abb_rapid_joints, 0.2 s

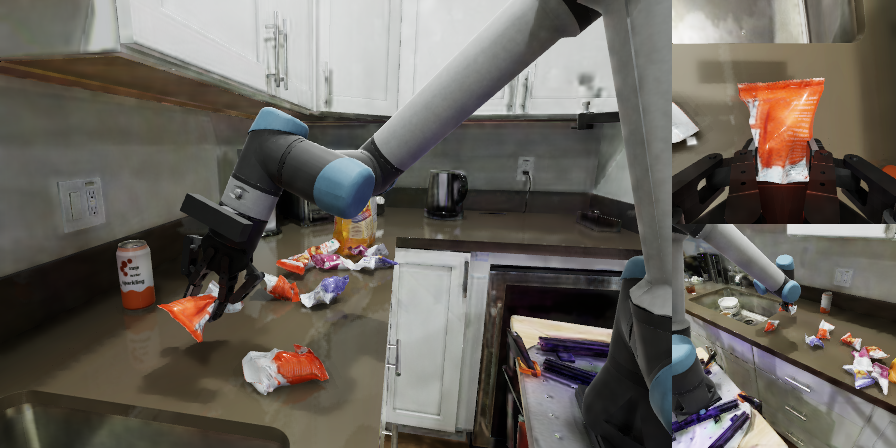R joints -189 -74 116 -151 -74 -100, 605 115 86, 36 23 -90, 93 4 38, 35. Camera 237 513 321, 35 -91 -21, -93 -36 1
MoveAbsJ [-188.6,-74.2,116.0,-151.2,-73.6,-100.5], vmax, fine, tool0;
g_MoveTo 35.1;

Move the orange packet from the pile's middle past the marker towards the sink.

MoveAbsJ [-188.6,-72.5,116.9,-153.3,-73.7,-100.4], vmax, fine, tool0;
g_MoveTo 0.2;
